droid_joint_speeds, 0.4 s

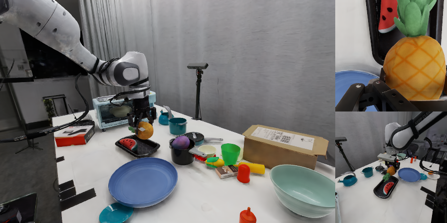R joints 18 29 -1 -98 0 128 99, 645 193 134, 1 1 -100, 99 14 1, 72. Camera 353 -469 440, 52 80 -29, 83 -56 -5

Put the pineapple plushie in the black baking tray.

[0.06, 0.08, 0.00, 0.08, 0.01, 0.00, 0.15, 0.63]
